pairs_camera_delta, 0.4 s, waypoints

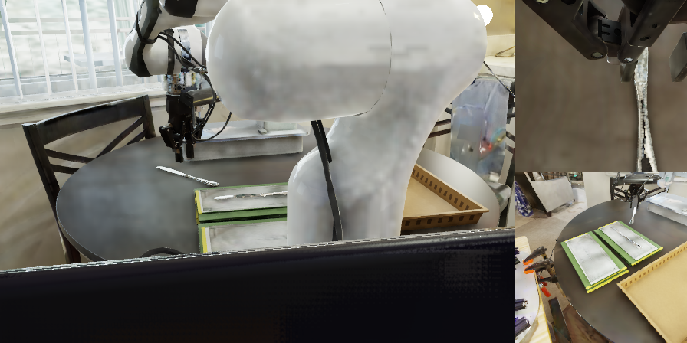R -186 -40 1208, 0 94 35, 61 -28 74, 34. Camera 433, 0 -94 -34

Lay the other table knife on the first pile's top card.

position x=+0 y=+42 z=+15 rotation rx=-0.1 ry=-0.1 rz=+0.2 grip=+1
